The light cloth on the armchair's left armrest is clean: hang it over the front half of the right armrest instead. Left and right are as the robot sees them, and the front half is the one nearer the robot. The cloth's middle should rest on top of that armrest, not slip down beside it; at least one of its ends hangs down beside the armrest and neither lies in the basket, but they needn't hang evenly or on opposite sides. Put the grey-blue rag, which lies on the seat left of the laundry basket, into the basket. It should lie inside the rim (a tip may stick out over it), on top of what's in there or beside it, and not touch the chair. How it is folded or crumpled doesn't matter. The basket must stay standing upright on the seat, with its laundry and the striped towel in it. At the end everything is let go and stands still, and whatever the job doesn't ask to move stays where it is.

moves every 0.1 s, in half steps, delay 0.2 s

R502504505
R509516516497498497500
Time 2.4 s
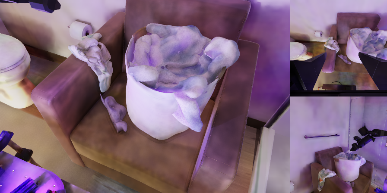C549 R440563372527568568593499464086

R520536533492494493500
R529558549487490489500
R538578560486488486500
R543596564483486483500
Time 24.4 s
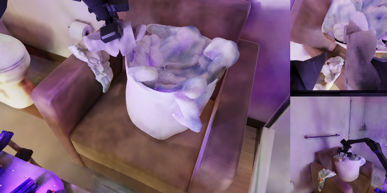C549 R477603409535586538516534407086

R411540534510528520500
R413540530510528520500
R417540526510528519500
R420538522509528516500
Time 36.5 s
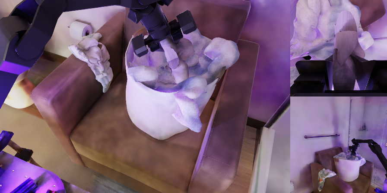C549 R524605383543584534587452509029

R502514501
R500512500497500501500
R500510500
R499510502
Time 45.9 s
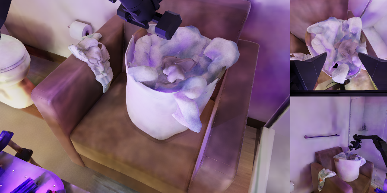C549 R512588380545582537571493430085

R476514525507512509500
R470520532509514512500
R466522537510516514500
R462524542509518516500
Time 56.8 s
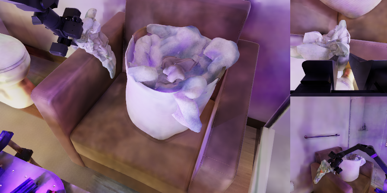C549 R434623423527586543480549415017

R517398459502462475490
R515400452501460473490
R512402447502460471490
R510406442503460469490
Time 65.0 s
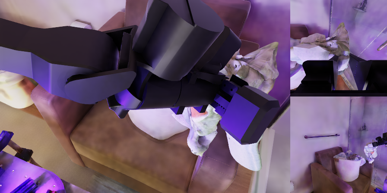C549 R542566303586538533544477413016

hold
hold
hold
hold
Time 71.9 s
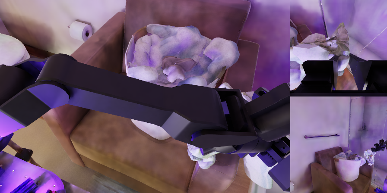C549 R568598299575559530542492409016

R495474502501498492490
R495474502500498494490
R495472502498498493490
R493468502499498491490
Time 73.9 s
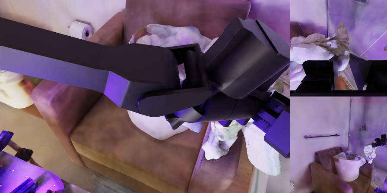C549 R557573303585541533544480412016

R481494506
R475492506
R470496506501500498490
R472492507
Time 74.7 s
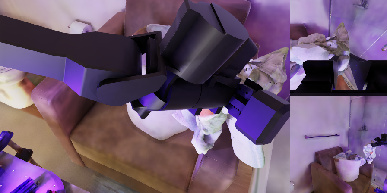C549 R547569305586539534544479413016

R471494509
R471490509
R471494509499500497490
R483496507
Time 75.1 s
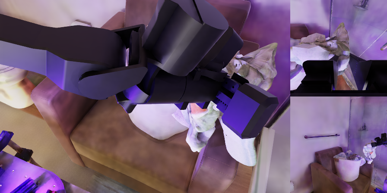C549 R542568307586539533544478413016

R485508505
R483516507
R479520505
R486514504
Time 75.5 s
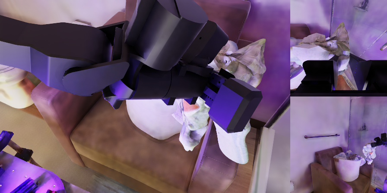C549 R539569308586538533544477413016

R494516500
R498522499
R500528500
R500528500
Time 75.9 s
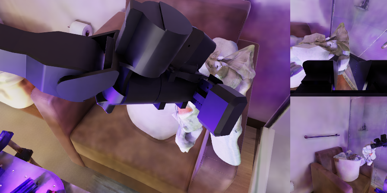C549 R537572308586538533544477413016

R499528502
R500524500
R500520500
R500512500
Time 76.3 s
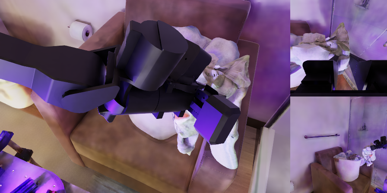C549 R537577308586538533543477413016

R500512500
R499514502
R499518502
R500516500
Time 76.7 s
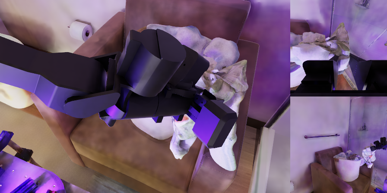C549 R536579308586538533543477413016

R500514500
R500512500
R500512500
R500506500
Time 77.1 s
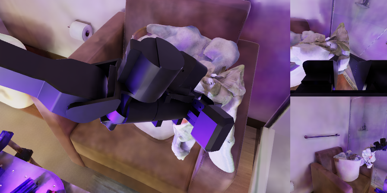C549 R536582308586538533543477413016

R500506500
R500508500
R500510500
R500512500
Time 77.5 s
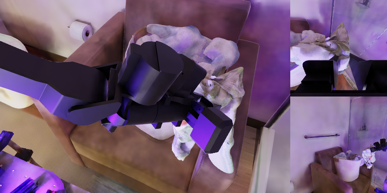C549 R536584308586538533543477413016

R499512502
R500512500
R500510500
R500510500
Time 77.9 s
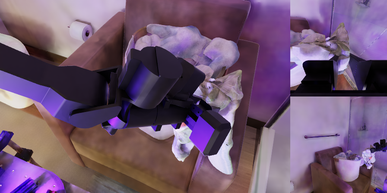C549 R536586308586538533543477413016

R500510500
R499506502
hold
hold
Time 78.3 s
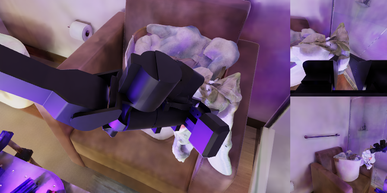C549 R536587308586538533543477413016

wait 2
R511500498497498497490
R523500495494496498490
R530498494494496498490
R525496494495498496490
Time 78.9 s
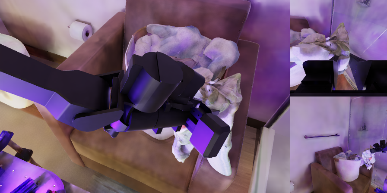C549 R538587308586538533544476413016

R525498494495498496490
R529498496494498498490
R530496494494498498490
R527498495494498498490
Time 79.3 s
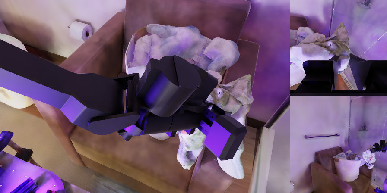C549 R544587307586538533545472415016

R527500495
R527500495497498497490
R528502493
R528502493496498499490
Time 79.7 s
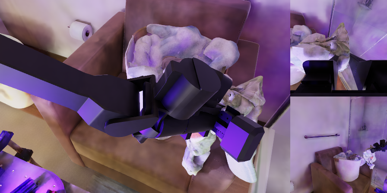C549 R549588306586538533546469417016

R529500491
R527504490
R529506491
R526504492
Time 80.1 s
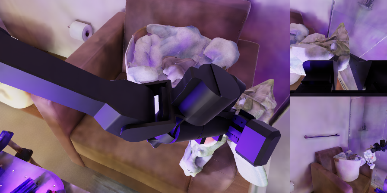C549 R555589304586538533546467418016

R525506494499500502490
R525508494
R526512492501500503490
R522514493502500505490
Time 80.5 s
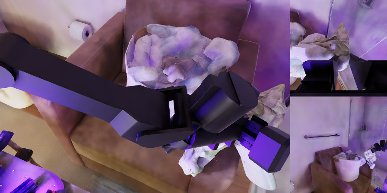C549 R560591302586539533547468418016

R518514492502502505490
R515520495502502507490
R515518495502502507490
R512516496502502507490
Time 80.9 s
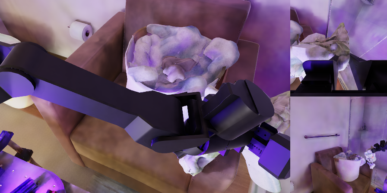C549 R563594301585541533547470417016

R510512495502502505490
R507510498502502505490
R505514498502502507490
R505512498502502507490
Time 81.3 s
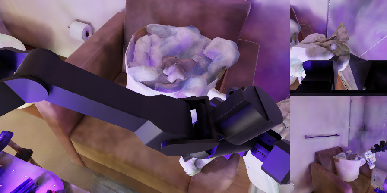C549 R565597300583545533547474416016

R506510500502502507490
R505508498502502507490
R505508498502502507490
R503508499502502505490
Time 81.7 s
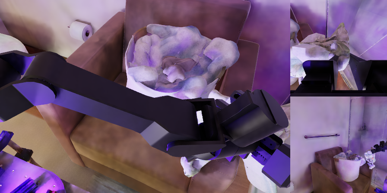C549 R566599300582548532547477415016

R503508497502502505490
R503508499502502507490
R503510499502502507490
R502508501502502505490
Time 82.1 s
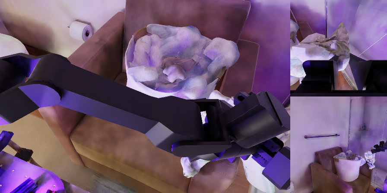C549 R567601299580551531547480414016

R502508501502502505490
R503508499502502507490
R503508499502502507490
R503510499502502507490
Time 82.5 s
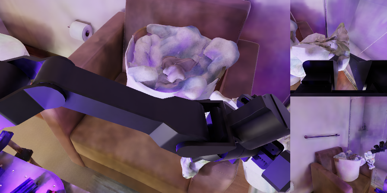C549 R567603299578554531546483413016

R503508499
hold
hold
hold
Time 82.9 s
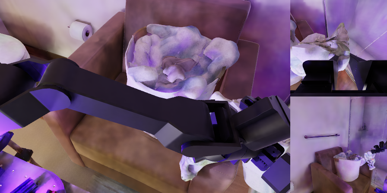C549 R567604299577557530546485412016

hold
hold
hold
hold
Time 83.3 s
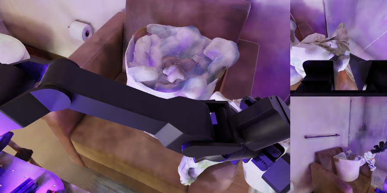C549 R567604299577557530546485412016

hold
hold
hold
R500512506501502503490
R499524510500502506490
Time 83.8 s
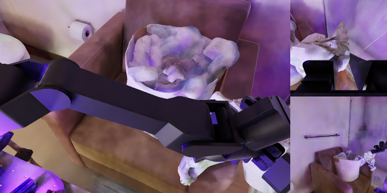C549 R567604299577557530546485412016

R499526515500502506490
R498524512
R499524510501502504490
R497534509501502509490
